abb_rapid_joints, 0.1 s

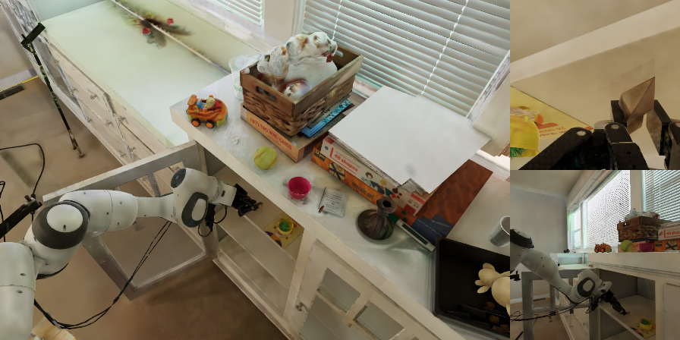R joints 50 87 -55 -84 41 167 49, 785 -2 35, 52 -49 -70, 69 72 1, 22. Camera 204 -373 1081, 54 34 -77, 53 -85 0
MoveAbsJ [49.7,86.6,-54.8,-84.3,41.5,166.8,49.0], vmax, fine, tool0;
g_MoveTo 21.8;

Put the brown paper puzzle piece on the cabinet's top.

MoveAbsJ [49.6,86.6,-54.5,-84.5,41.6,167.9,48.1], vmax, fine, tool0;
g_MoveTo 0.0;
